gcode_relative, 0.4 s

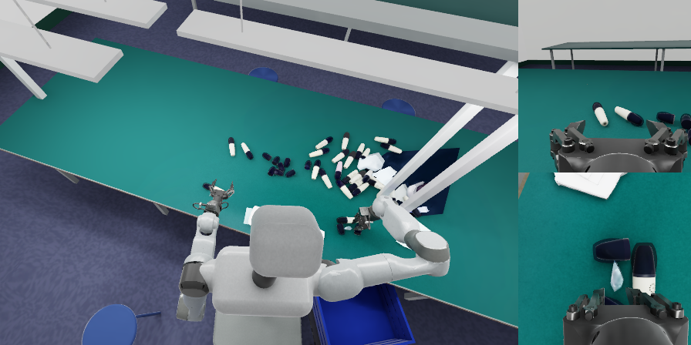R 349 -515 53, -1 12 -99, 100 10 0, 34. L 528 213 211, 95 -13 -27, -14 -99 -1, 89. Camera -115 21 1454, 49 0 -87, 3 -100 1

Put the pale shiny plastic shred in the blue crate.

T1 G91 G1 X0.5 Y1.4 Z-7.5 A0.6 B-0.1 C2.1 S33.9
